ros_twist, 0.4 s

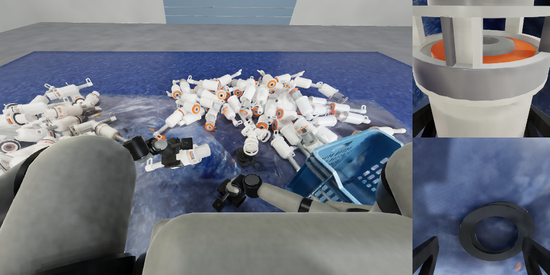R 368 -56 23, 0 -1 -100, 70 72 -1, 73. L 476 167 206, 25 -44 -86, -97 -11 -22, 71. Base. Camera 63 60 761, 69 -1 -72, 0 -100 0

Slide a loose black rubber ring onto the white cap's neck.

right_twist: {linear: {x: 0.005, y: 0.004, z: 0.002}, angular: {x: 0.02, y: -0.02, z: 0.01}}
right_gripper: {position: 0.075}
left_twist: {linear: {x: 0.000, y: 0.000, z: 0.000}, angular: {x: 0.00, y: 0.00, z: 0.00}}
left_gripper: {position: 0.030}
cmd_vel: {linear: {x: 0.000, y: 0.000}, angular: {z: 0.000}}
